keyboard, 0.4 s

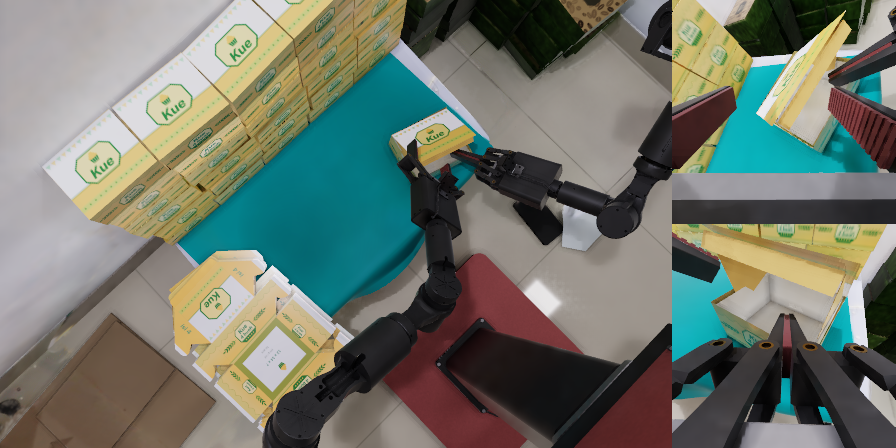R 277 1131 304, -76 47 45, 51 0 86, 0. L 200 1066 286, 6 61 79, 79 45 -41, 86. Camera 1204, 0 99 13, 100 0 0

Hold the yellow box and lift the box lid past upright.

R> a2 f2 w3 L> a5 f14 w2
